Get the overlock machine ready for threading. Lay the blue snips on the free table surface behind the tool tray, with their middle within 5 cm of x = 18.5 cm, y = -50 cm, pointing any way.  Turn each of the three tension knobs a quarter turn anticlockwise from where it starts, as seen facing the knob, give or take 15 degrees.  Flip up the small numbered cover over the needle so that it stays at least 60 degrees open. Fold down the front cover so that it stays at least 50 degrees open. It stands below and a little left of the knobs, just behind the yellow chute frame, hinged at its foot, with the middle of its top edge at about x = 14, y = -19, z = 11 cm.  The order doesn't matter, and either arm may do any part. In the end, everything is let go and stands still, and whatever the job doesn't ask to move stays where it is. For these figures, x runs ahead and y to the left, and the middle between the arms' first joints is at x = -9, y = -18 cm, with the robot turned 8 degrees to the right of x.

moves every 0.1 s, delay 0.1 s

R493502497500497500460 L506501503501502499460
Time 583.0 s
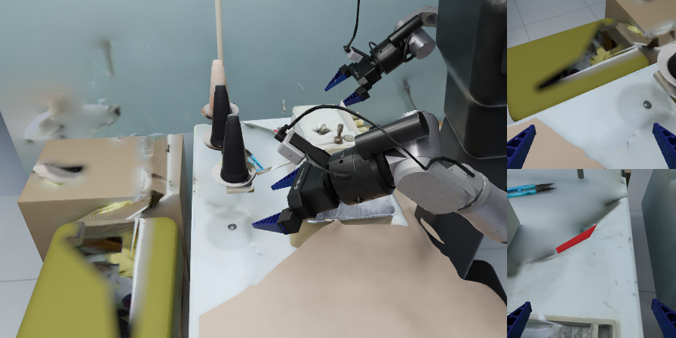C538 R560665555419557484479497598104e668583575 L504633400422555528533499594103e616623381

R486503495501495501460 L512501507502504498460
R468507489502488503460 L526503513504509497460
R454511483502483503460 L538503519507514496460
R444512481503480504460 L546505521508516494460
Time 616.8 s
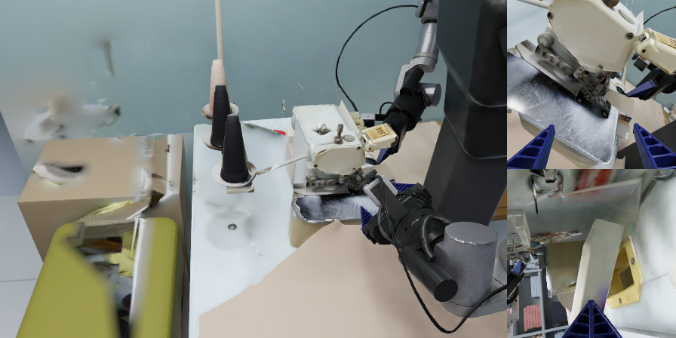C538 R582674486442526423513596523000e637602581 L562644419479529593576445535070e636615372

R494473527500500500540
R494475520500500500540
R496481512499500500539
R498490505499500500526
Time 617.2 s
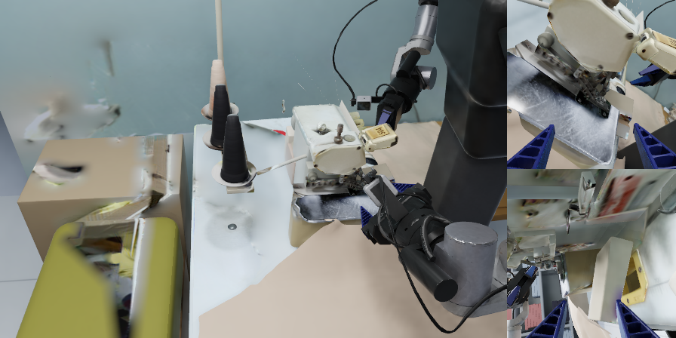C538 R580665496442526423513596523051e635592587 L562644419479529593576445535070e636615372

R499497502500500500511
hold
hold
hold
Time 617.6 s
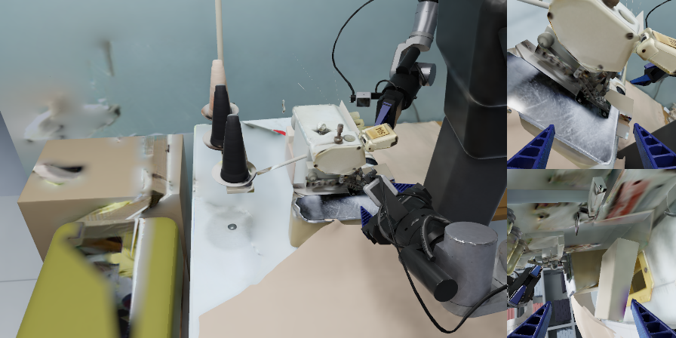C538 R580663496442526423513597523069e634590588 L562644419479529593576445535070e636615372

hold
hold
hold
hold
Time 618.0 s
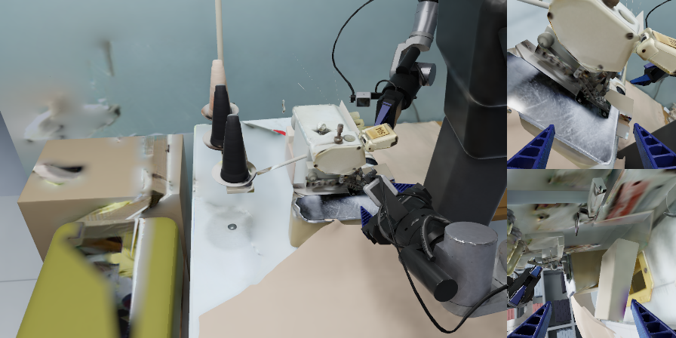C538 R580663496442526423513597523069e634590588 L562644419479529593576445535070e636615372

hold
hold
hold
hold
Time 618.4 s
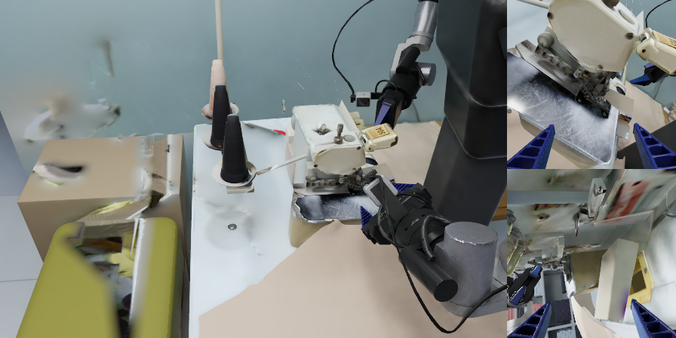C538 R580663496442526423513597523069e634590588 L562644419479529593576445535070e636615372

hold
hold
hold
hold
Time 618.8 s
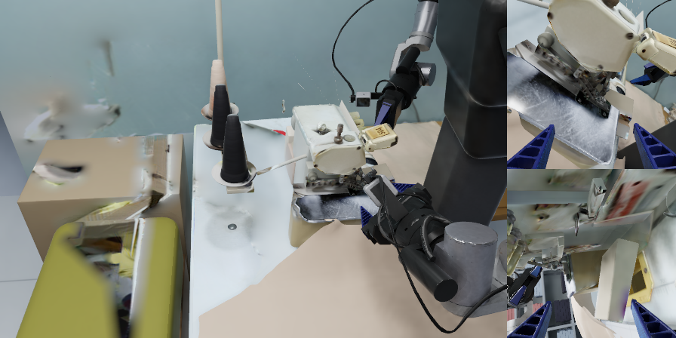C538 R580663497442526423513597523069e634590588 L562644419479529593576445535070e636615372

done
